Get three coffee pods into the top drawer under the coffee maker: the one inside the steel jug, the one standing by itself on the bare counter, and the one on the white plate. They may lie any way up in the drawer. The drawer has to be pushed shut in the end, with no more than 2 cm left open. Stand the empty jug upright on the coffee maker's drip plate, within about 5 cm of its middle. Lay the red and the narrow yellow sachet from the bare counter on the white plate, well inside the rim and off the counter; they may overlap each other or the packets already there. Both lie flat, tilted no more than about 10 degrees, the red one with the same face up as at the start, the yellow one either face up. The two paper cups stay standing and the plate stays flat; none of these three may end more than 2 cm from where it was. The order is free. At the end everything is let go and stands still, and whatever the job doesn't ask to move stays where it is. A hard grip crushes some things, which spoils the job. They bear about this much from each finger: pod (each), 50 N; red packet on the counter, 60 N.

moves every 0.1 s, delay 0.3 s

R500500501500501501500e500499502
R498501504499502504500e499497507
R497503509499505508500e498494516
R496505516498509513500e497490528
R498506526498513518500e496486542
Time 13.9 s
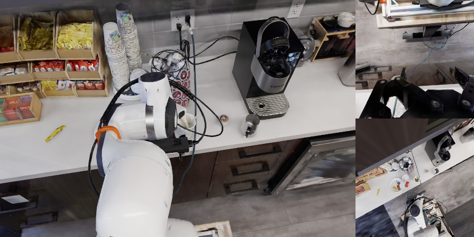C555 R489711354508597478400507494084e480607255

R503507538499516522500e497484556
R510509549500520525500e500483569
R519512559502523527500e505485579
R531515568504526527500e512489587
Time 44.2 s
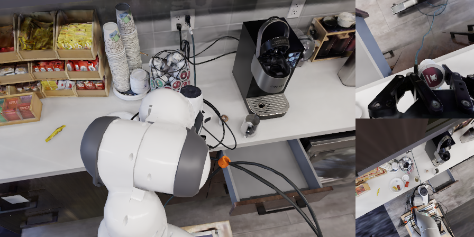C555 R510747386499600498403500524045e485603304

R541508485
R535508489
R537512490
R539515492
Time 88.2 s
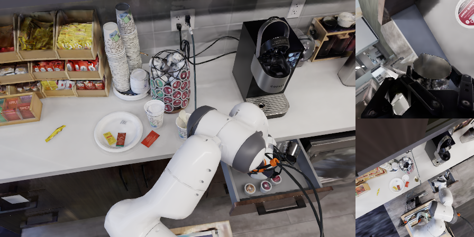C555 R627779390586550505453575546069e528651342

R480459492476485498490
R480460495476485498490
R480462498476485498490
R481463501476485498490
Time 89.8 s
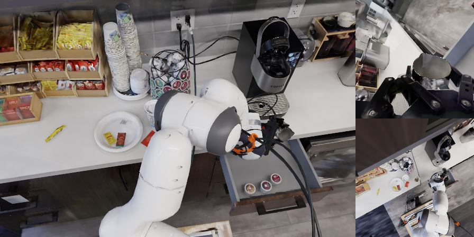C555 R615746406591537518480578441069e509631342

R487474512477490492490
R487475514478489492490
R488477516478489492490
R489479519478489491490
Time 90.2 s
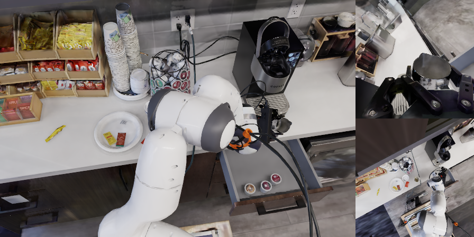C555 R612740412592532521496564423069e505630342

R490481521478488491490
R490483523477487491490
R490487525479485491490
R491491526481483492490
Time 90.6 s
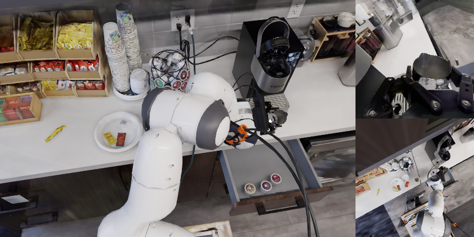C555 R609735419592529526511545411069e502629343

R492498527482481493490
R493503527483480494490
R495510530483480495490
R496513533483480495490
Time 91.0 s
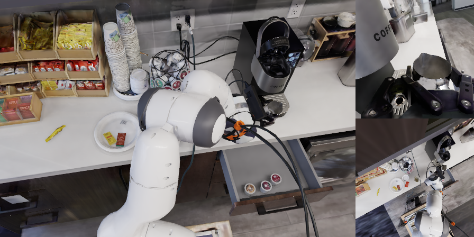C555 R605731428590525535530524407069e500629344

R502518537487485497490
R508520539491491499490
R512521538494496500490
R513519531495498501490
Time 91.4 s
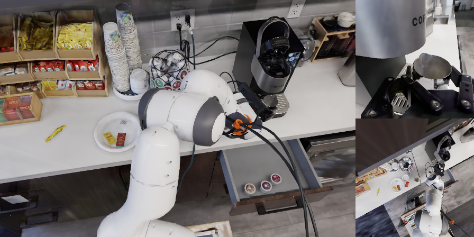C555 R602732437583524550550507414069e500632346

R517517524497500503490
R520514518498501504490
R521510514498502504490
R520508511498502504490
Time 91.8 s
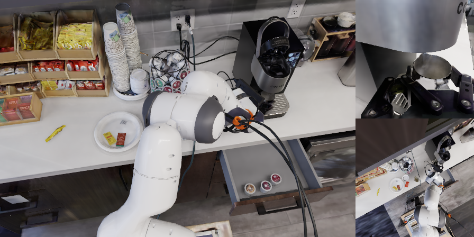C555 R603736448580524554556500417069e502639351

R516508509498502504490
R512507507499502504490
R508509504499502504490
R505512501499502504490
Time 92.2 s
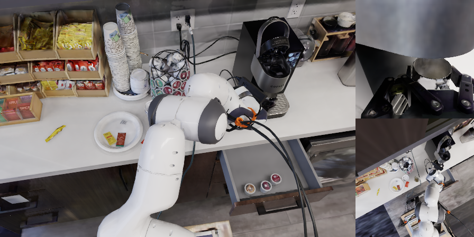C555 R608738452580524554556499417069e504645353

R504514499499502505490
R504514498499502505490
R504510497499502505490
R505507497499502504490
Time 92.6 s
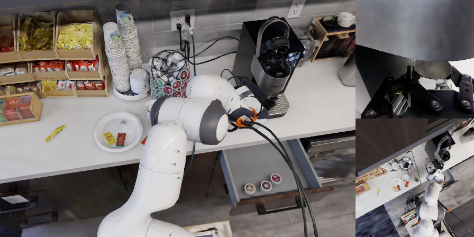C555 R609740454580524555556499417069e506648354

R504504497500502504490
R504504497500502504490
R504504497500502504490
R504504497500502504490
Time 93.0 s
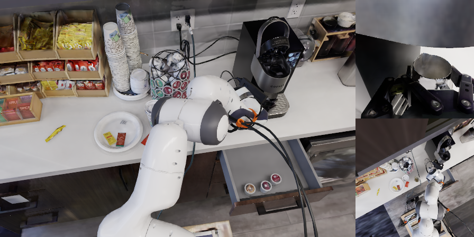C555 R609742454580524555556499417069e506649355

R504503497500502504490
R503503498499501503490
R501503498
R500502498
R500502498
R500502498
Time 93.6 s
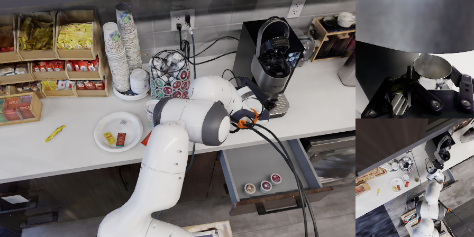C555 R610742454580527554555501417069e507649354

R500502498
R500502498
R500502498
R500502498
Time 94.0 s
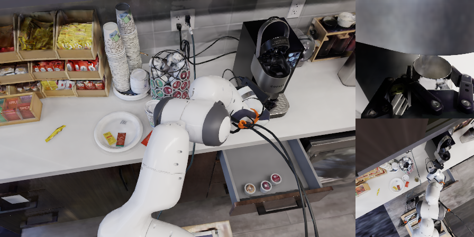C555 R610742454580527554555501417069e507649354

R500502498
R500502498
R500502498500501500516
R500502498500501500516
R500502498500501500516
R500501499500500500510
R498497502
R498495503
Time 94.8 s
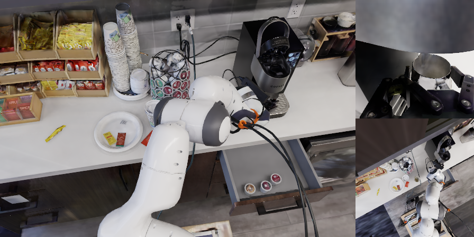C555 R611743453580528553555500416078e507650354

R498495503
R498495503
R498495503
R498495503
R498496503
R498496502
R487493493
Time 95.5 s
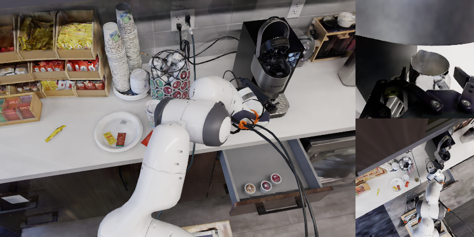C555 R611744453580528552555500416084e508650354

R475490484
R471489479
R466486471
R464485464501501500500
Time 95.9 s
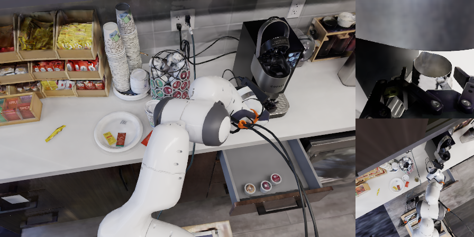C555 R609743454580528553555500417084e507649354

R462484459
R470486464
R478491457502507504500
R485497451502513509500
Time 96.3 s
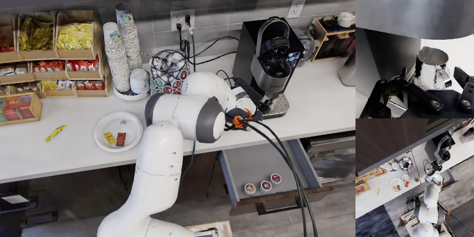C555 R600741449579530553556500417084e502642352

R493499457502512508500
R496502455501514510500
R497506452500516513500
R498509447500519516500
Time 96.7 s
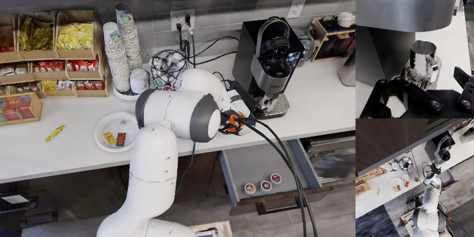C555 R594739440581533549551504414084e498633348

R499510445500520518500
R500511444500520519500
R501512444500520519500
R503513443499521519500
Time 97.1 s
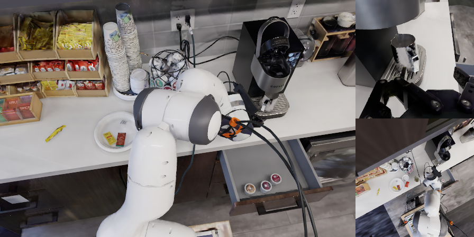C555 R593742429582543537535511407084e498629344

R503513443499521519500
R503514444500520520488
R502515444500520520488
R502515443501520520482
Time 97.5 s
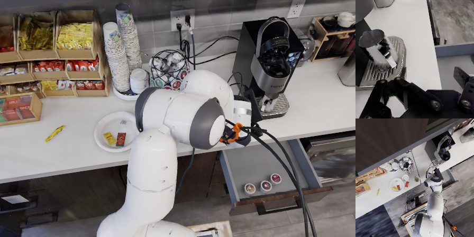C555 R594745416579558520513517402084e499626340

R501515444502520520491
R499516445504519519483
R498516445506519519491
R497517445507519519484
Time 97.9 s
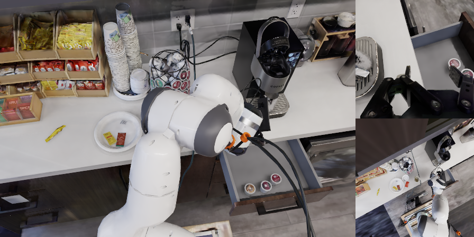C555 R596749402569572506489519402068e503623336

R497517446507519519491
R497517446508519519484
R496517447508519519491
R496518448508519519484
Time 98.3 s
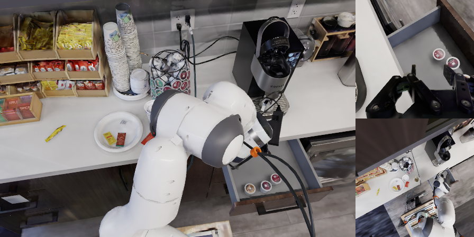C555 R598754389556583499466521408049e508621330

R495518449508519519491
R495519450508519518484
R494521451509519518491
R494523452509519518484
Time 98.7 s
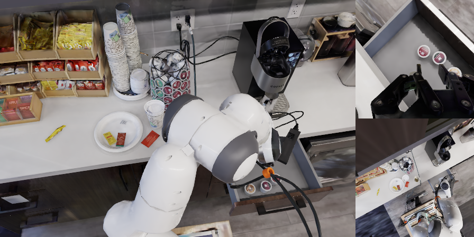C555 R599758375540592497445521419031e515620323

R493524453509519519491
R494526454508519519486
R493530455508519519493
R493534457509519519492
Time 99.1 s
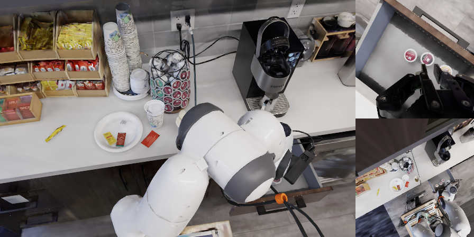C555 R601763362524597500427518434013e522620314

R492538459510518519500
R492540462513518517500
R494541465516518514500
R495542469518518512500
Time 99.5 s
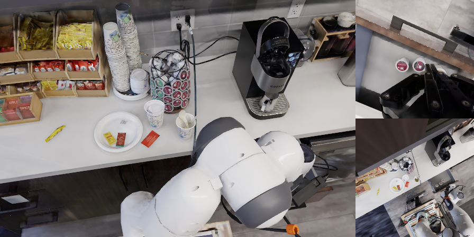C555 R603768349510599507413512452001e529621303

R497543473519519510500
R497546477520519509500
R496548481520519509500
R497549488520518508500
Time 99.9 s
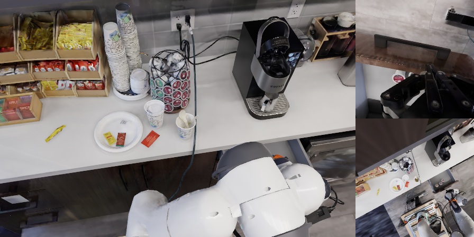C555 R603777337501598521405507470000e538626290

R498547494519517507500
R499541501517514506500
R499536507513510504500
R499531511509506503500
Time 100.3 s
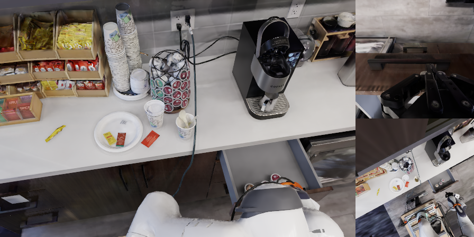C555 R603788328499593536401503490000e545637272

R498526513506503502500
R497522513505501502500
R496519511504501502500
R496519509503500501500
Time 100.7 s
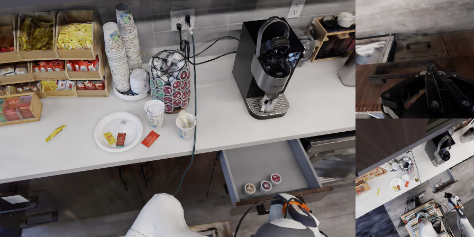C555 R604796326501589546400501500000e549648261

R495519507503500501500
R494519507503500501500
R493518506503500502500
R493515505
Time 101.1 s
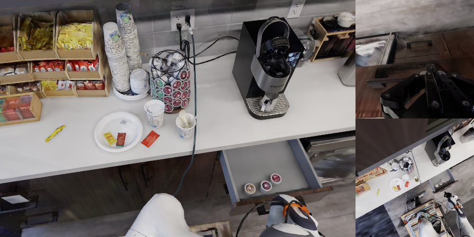C555 R604800327502588548400501502000e550652260

R493513504
R493511503
R493510503
R493510504
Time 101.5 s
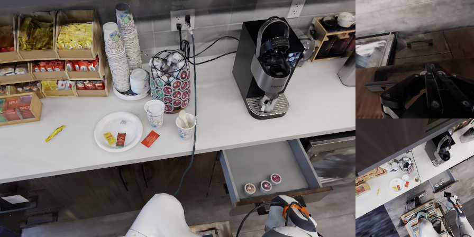C555 R604802328502587549400500503000e551655259

R492510504
R493509503
R495506502
R498503501
hold
